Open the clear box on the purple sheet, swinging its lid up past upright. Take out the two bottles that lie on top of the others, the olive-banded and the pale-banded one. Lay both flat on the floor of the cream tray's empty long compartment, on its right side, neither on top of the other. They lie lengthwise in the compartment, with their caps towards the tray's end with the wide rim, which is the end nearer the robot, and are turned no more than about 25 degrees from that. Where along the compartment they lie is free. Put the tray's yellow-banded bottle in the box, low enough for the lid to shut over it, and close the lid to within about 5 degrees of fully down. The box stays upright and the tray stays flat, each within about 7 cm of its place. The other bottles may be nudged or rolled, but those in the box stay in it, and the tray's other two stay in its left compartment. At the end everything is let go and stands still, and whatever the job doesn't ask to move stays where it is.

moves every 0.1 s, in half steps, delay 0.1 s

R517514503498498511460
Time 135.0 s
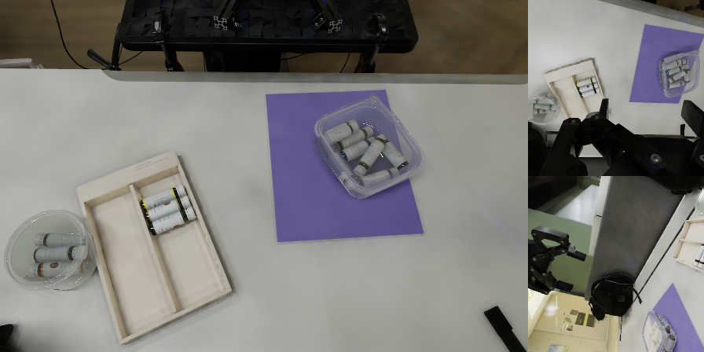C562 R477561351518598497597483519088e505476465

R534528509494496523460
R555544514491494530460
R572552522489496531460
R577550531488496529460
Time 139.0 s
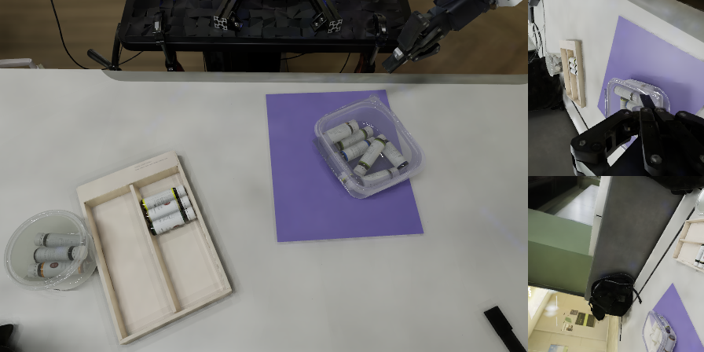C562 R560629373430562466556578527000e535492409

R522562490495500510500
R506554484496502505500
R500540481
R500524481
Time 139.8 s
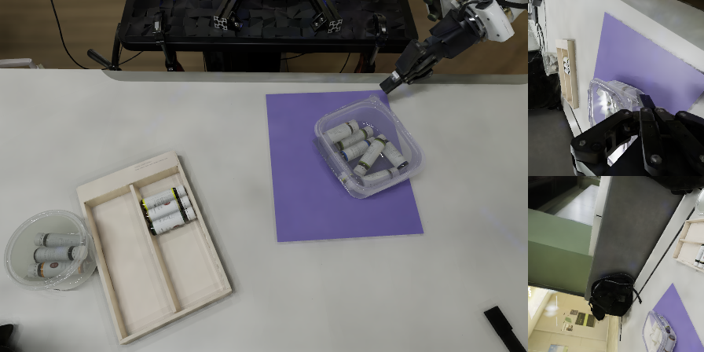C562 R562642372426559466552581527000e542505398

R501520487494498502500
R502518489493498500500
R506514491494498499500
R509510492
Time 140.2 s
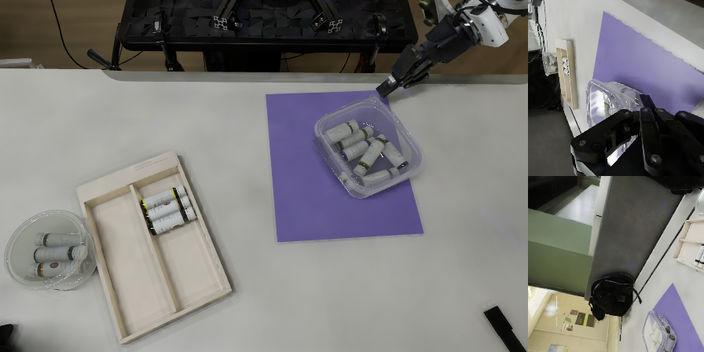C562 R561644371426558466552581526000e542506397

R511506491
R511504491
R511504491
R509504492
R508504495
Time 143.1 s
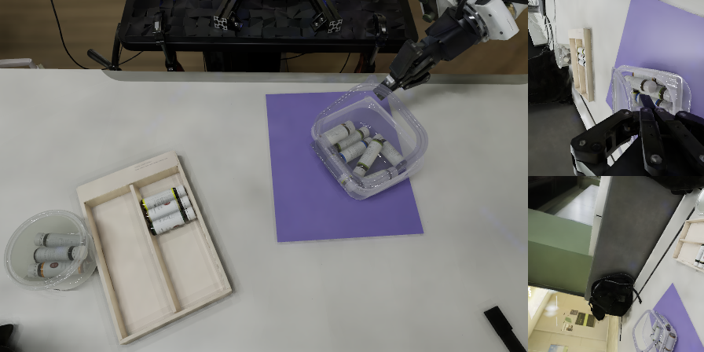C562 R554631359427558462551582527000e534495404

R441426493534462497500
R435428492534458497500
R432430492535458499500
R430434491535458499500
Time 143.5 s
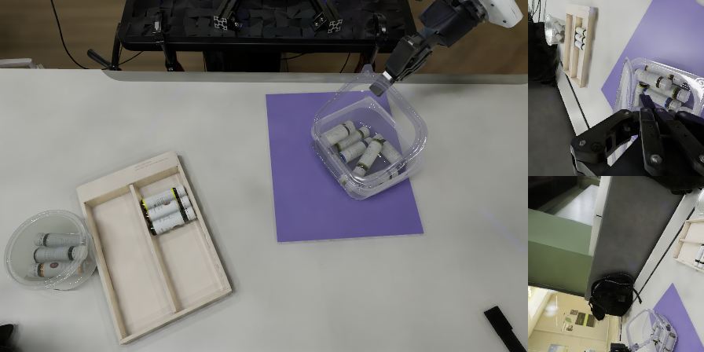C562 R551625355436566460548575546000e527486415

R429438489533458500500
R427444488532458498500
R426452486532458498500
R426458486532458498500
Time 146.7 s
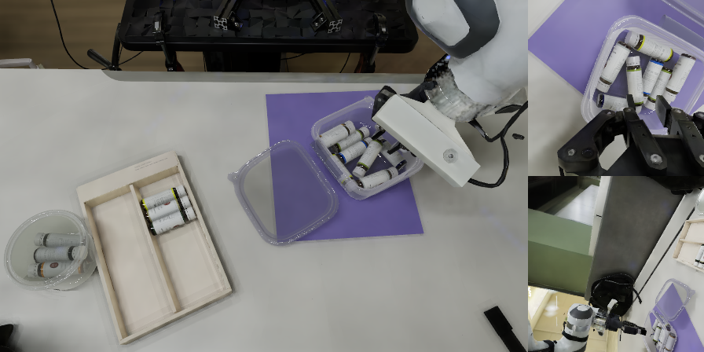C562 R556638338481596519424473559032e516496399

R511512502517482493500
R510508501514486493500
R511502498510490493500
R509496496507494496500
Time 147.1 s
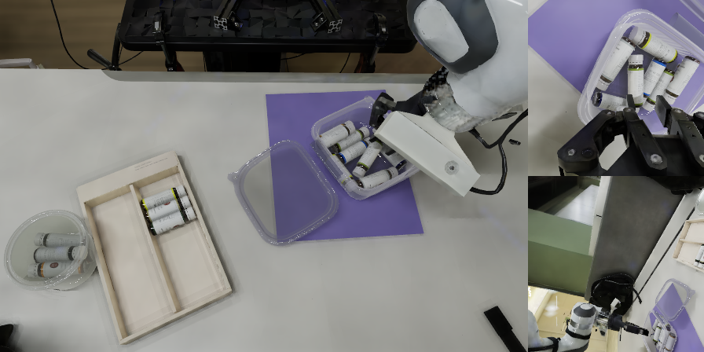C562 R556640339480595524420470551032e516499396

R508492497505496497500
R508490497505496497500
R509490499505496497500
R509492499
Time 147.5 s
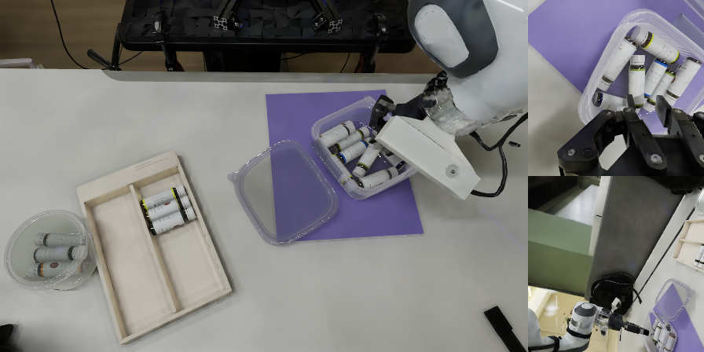C562 R556640338479595525419469549032e515500395

R507496500
R504498502
hold
hold
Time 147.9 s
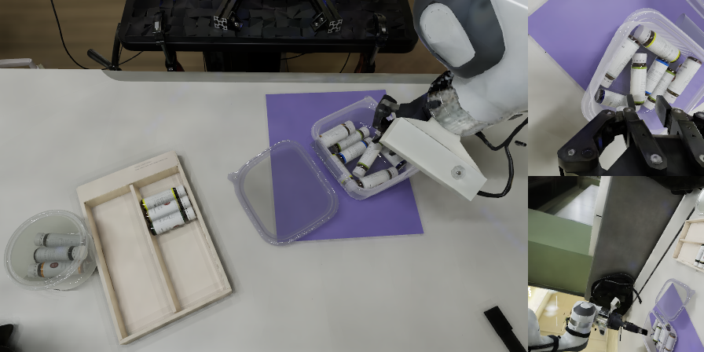C562 R557639338480595526418470548032e516500395

hold
hold
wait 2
R495518503499502496500
R491534508500504493500
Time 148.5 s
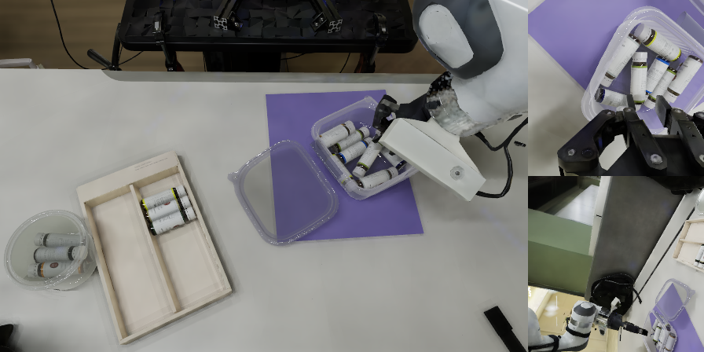C562 R557640338481594527418470548032e515500394

R489544509499504491500
R492548510498504489500
R493544512496502491500
R492536510497502492500
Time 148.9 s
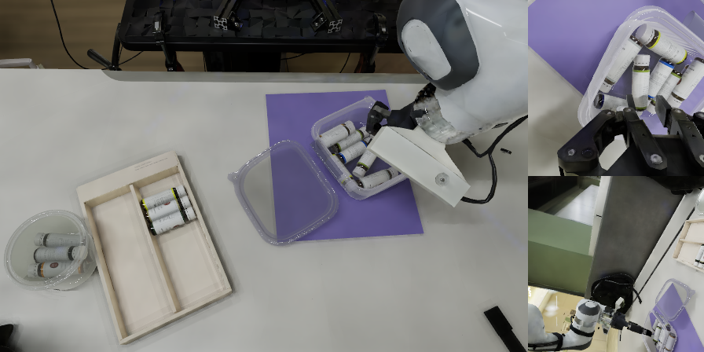C562 R556644339484595528418472550032e514502393

R494530509497500495500
R494524509
R495524508
R494524509494500499500
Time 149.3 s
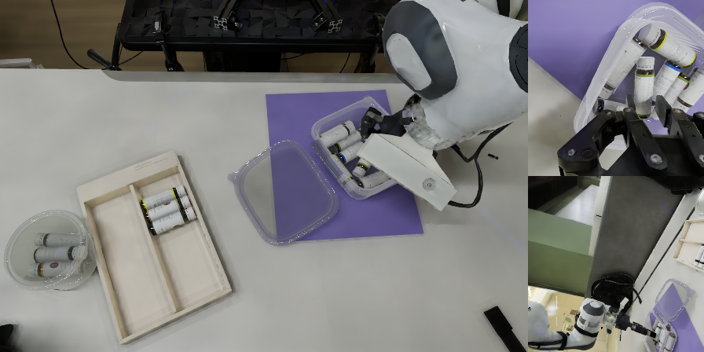C562 R555648340487595529418473550032e512504391

R493522507494498499500
R494516506493498500500
R495512503493498500500
R495508503493498500500
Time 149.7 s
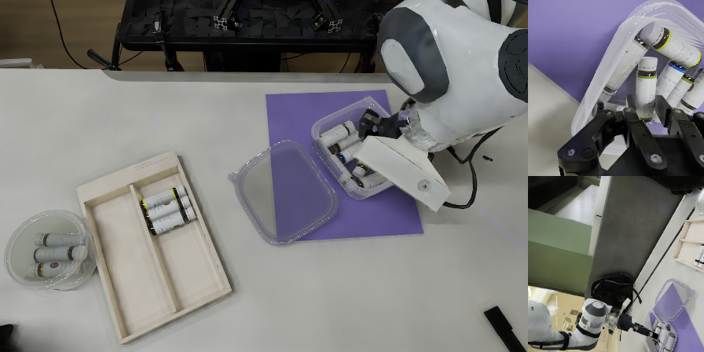C562 R555650341488595530418473551032e512505390

R494508502494498502500
R492508503494498502500
R492506503494498502500
R492502503495498503500
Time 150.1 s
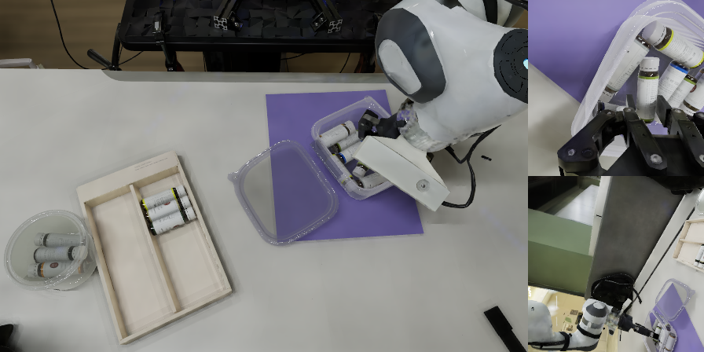C562 R555651341489595529418475551032e512505390

R494498502
R494496502
R494496502
R494496502
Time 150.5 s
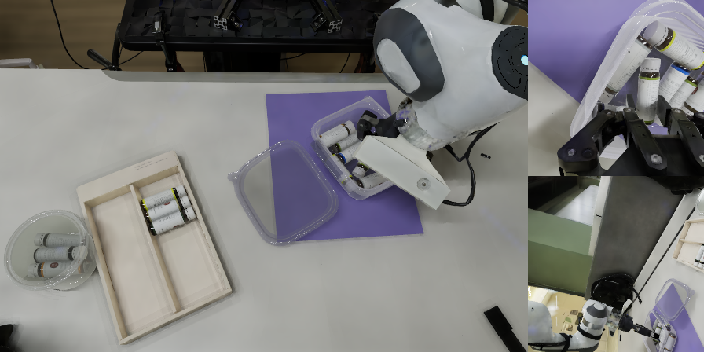C562 R555652341488595527417475550032e512505390

R494496502
R496496501
R497498499
hold
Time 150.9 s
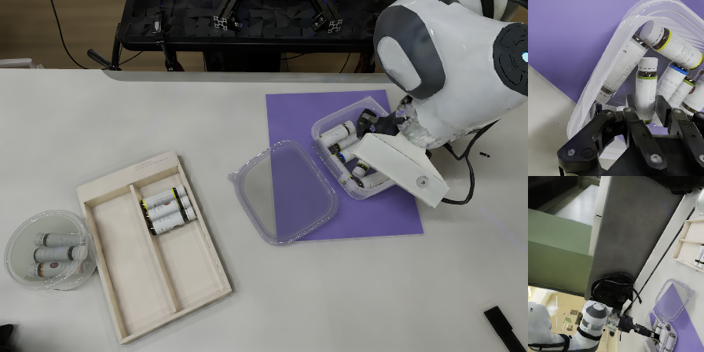C562 R554651341487595527418474551032e512504391

hold
hold
R502498499500500500468
R502498499500500500468
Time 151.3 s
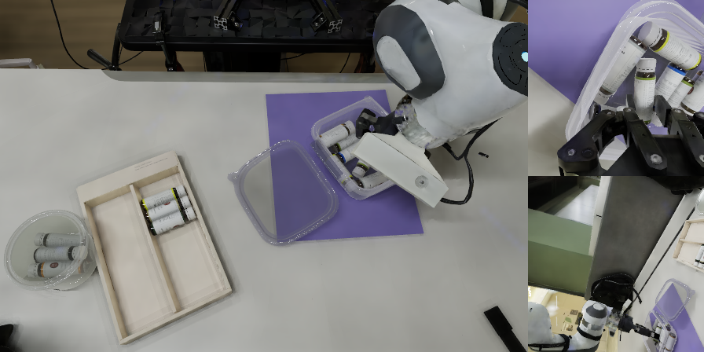C562 R554651341487595527418474551032e512504391

R502498499500500500469
R503500501502500499478
R503500501502500499478
R503500501502500499478
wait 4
R503486501
R503472501
R505454497
R503436493
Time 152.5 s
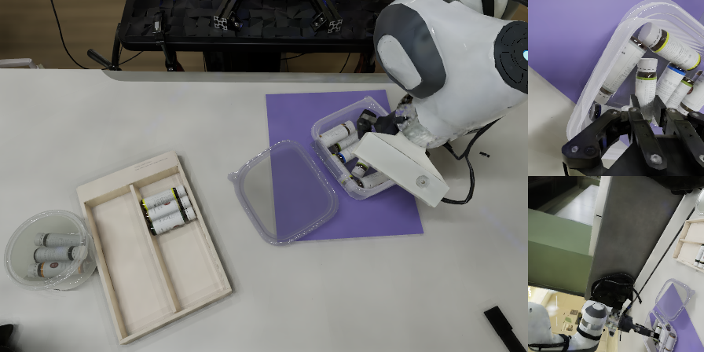C562 R554651341487595526418474551022e513503391

R501418494
R498406494
R491394494499514498490
R483384492496530501490
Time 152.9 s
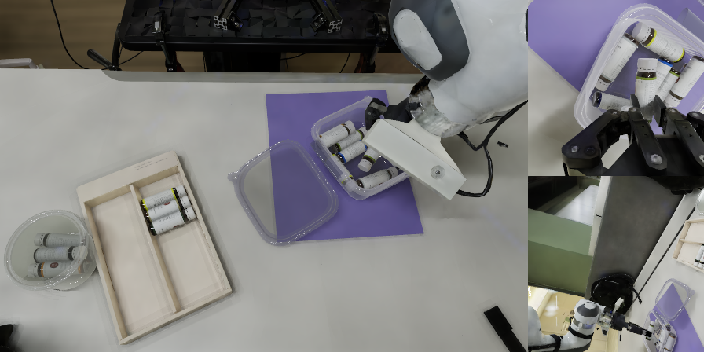C562 R555641339486596526419474552022e513499396

R460400483494540502490
R437420477493546504490
R439448483495538503490
R432476480497540502490
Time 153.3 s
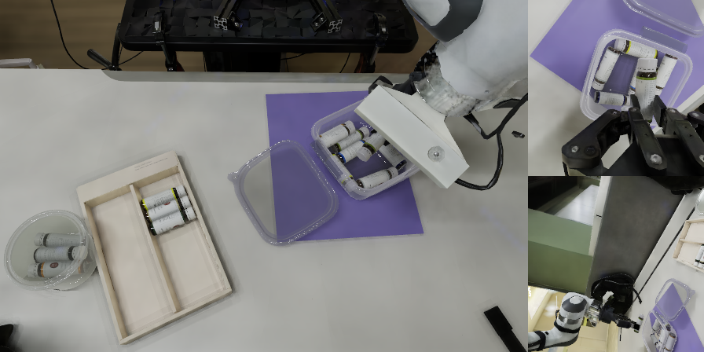C562 R551627335489596524429475566022e512492403

R428494473497542502490
R439500476497538502490
R435502466494540502490
R435500456491542501490
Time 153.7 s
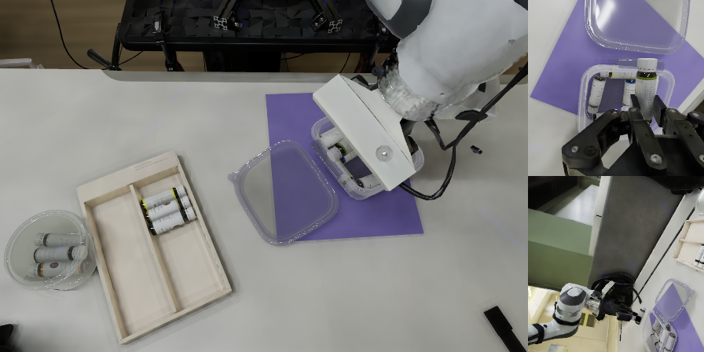C562 R539626332489597524443474578022e509491405

R447498458493538500490
R442498452493540500490
R438500445493544500490
R448502450492538498490
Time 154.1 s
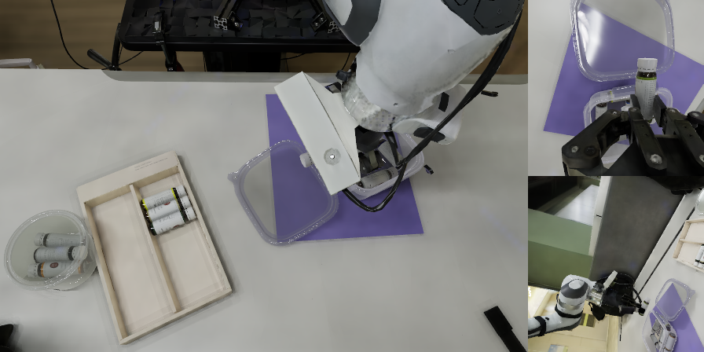C562 R529626327490597522460476588022e507491405

R443506446492540498490
R438510442492542498490
R447512449493538497490
R443516442493540497490
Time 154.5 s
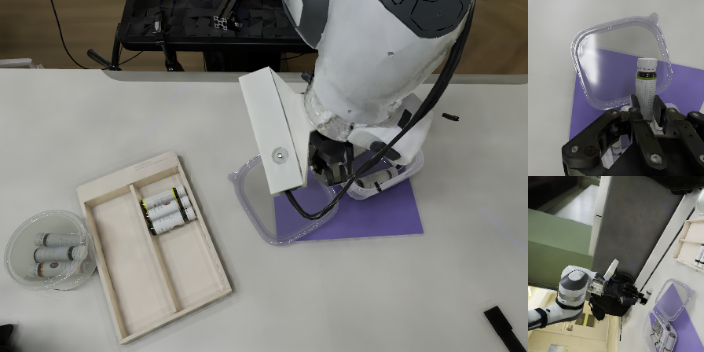C562 R519625321491598519477479595022e505491404

R439520440492544498490
R448522443493538497490
R443522439492540498490
R437522436492542498490
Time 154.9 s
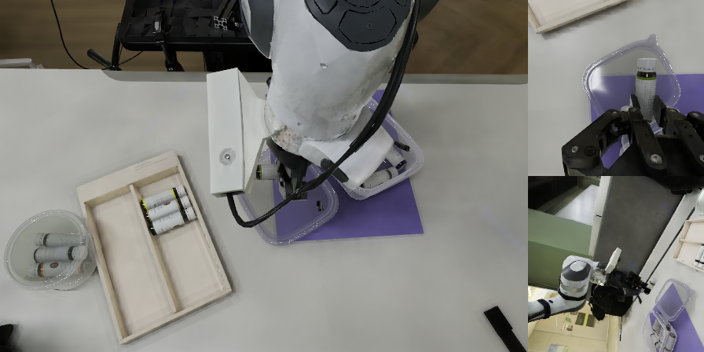C562 R509625316492598517496483598022e503493403

R446520442493538497490
R439520440492540498490
R434520436492542498490
R444520441492538498490
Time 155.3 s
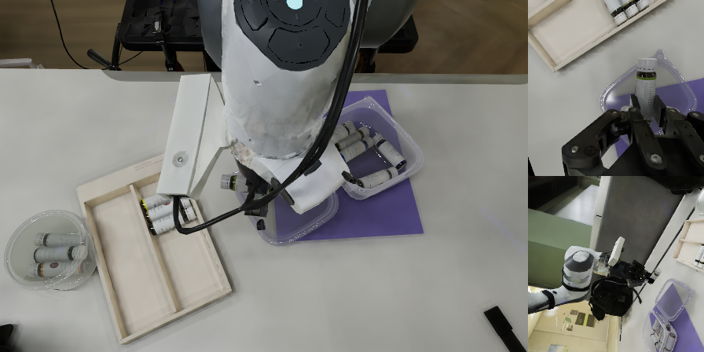C562 R500625310492599515514487598022e501495400

R438522438492540498490
R434524436492542498490
R440522441492538498490
R435524437492540498490e485542462
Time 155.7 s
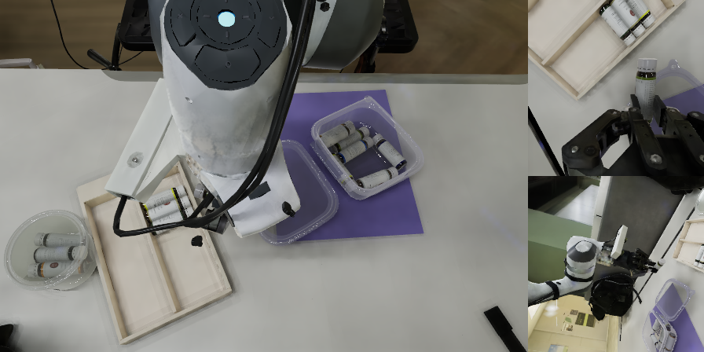C562 R491626304492599513531490595022e499498398

R430524436490542499490e484546460
R439522440492536498490
R435522437491538501490
R433524434491542501490
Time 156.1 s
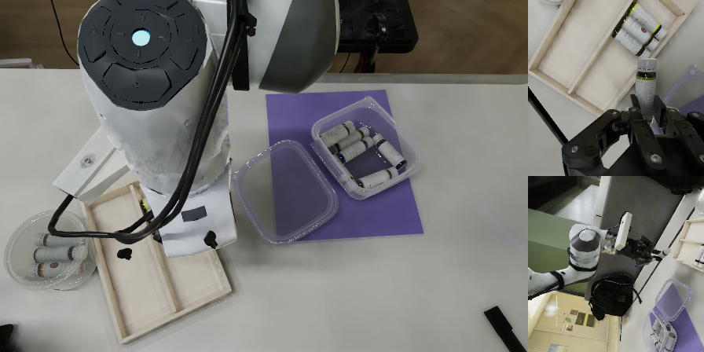C562 R480626298493599510550495587022e496502395

R442524440491536501490
R435524437492538503490
R430526433492542503490
R439524440492536503490
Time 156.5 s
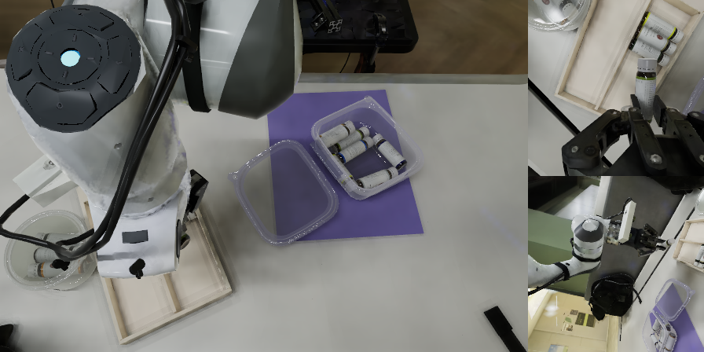C562 R470627292492599507565500576022e494506392

R435536440492538503490
R434548443494542502490
R443548449494536502490
R453560457494534502490
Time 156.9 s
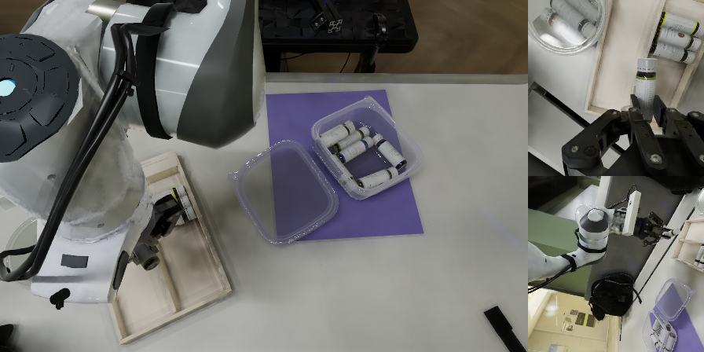C562 R461629285490599504578505562022e492512388

R467566464494532502490
R476568470494530502490
R480562473494524502490
R482552476494520502490
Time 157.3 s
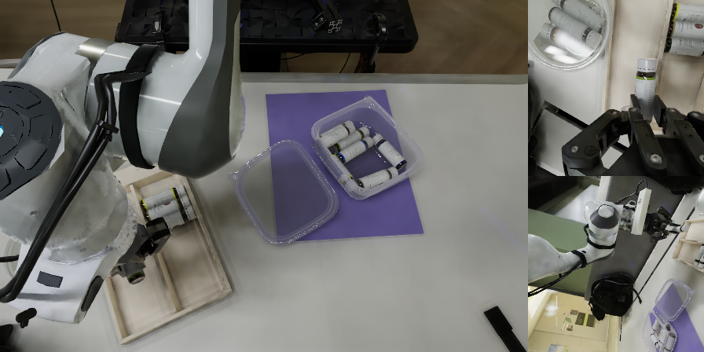C562 R456636283489599504587507550022e491518385

R485544477496514501490
R487538480497508499490
R488536482497506499490
R489538483
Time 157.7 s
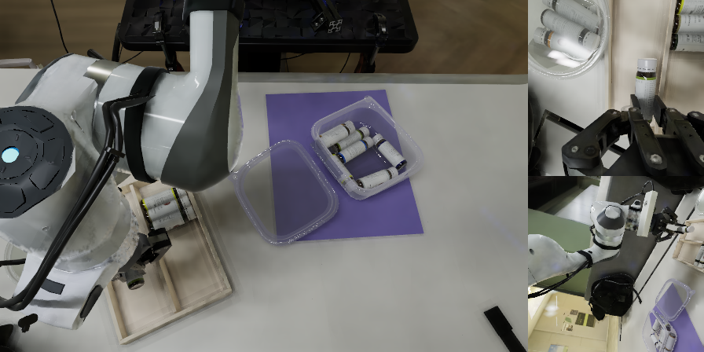C562 R455640282489599504589508545022e491521383

R489540483
R490540485
R492534484
R492528484
